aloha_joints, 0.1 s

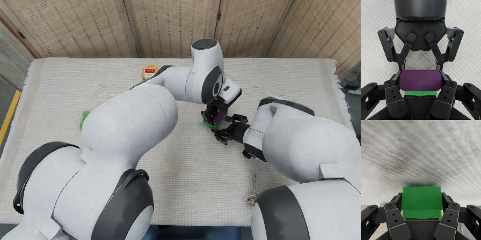R joints 18 28 -17 -132 119 134 -17, 568 -151 31, 54 58 -61, -73 68 0, 59. L joints -19 44 -13 -85 -13 122 67, 577 -142 83, -24 -25 -94, -73 69 1, 59. Camera 228 -7 866, 39 2 -92, 2 -100 -1
[-0.327, 0.771, -0.219, -1.478, -0.221, 2.131, 1.175, 0.69, 0.316, 0.497, -0.289, -2.299, 2.081, 2.341, -0.297, 0.70]

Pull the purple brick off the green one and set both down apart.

[-0.327, 0.735, -0.219, -1.486, -0.226, 2.111, 1.159, 0.22, 0.317, 0.515, -0.290, -2.292, 2.081, 2.340, -0.301, 0.23]
